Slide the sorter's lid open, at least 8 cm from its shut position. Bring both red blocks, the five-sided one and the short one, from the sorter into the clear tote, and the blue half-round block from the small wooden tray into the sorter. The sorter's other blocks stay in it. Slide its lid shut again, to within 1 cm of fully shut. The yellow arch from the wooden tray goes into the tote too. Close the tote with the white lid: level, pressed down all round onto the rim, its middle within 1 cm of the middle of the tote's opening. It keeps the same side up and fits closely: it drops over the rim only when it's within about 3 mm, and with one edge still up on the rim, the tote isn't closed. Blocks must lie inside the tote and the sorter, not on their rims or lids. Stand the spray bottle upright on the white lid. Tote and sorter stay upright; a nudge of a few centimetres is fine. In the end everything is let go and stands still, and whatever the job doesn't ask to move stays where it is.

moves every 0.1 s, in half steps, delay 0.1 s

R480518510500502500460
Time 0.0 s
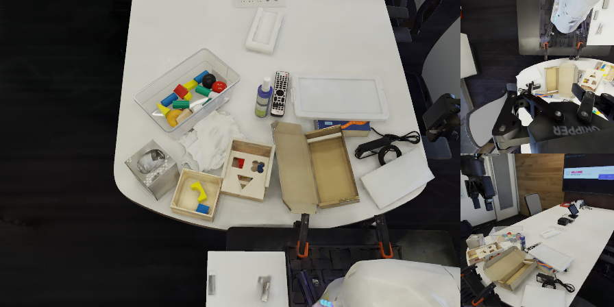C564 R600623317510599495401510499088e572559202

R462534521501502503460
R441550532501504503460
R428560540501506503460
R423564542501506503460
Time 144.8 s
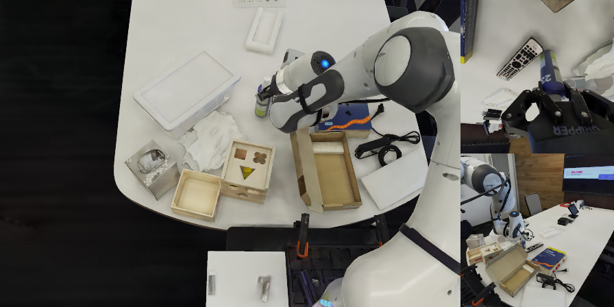C564 R531726418470587540419500441049e582592326

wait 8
R501472498
R501444498
R501398498
R497354495
R495322488
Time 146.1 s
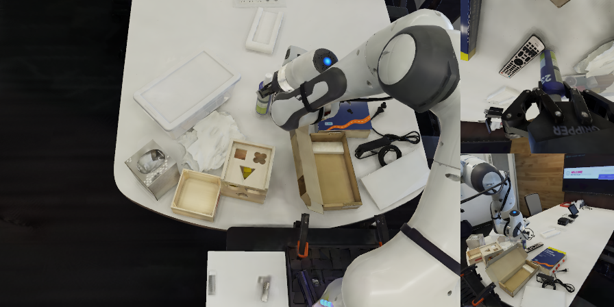C564 R532721420470586542419500441049e583590325

R500358479495498496490
R503356472494498494490
R498356468493498496490
R491342470495498496490
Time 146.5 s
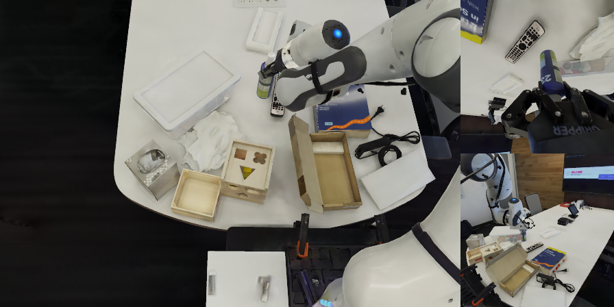C564 R531701422469585542419500442049e587577318

R466368470495498496490
R441404468496498494490
R416440467496498494490
R430466471495498496490
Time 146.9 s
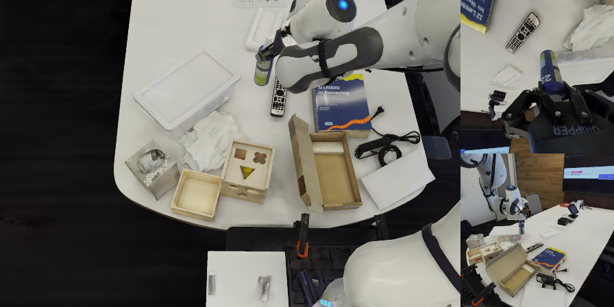C564 R526684421469585542419500441049e587569310

R427480479496500494490
R431488486496502494490
R422488494498502493490
R431482499
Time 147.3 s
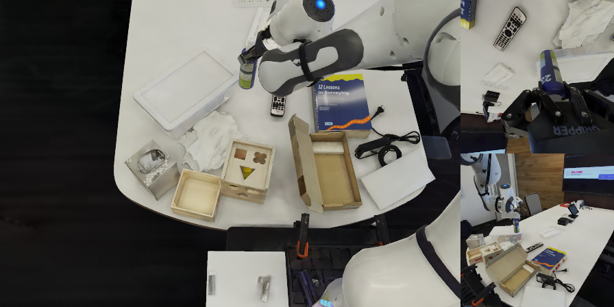C564 R514684417468586540420498440049e580567310

R426480501
R421482504
R415486504
R427486506
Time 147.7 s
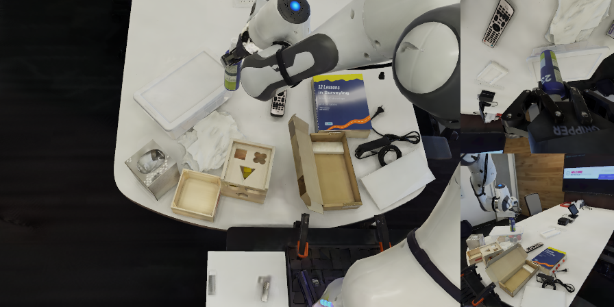C564 R502684416469586540419498441049e572568311

R422490506
R420494508
R411496509
R424496509
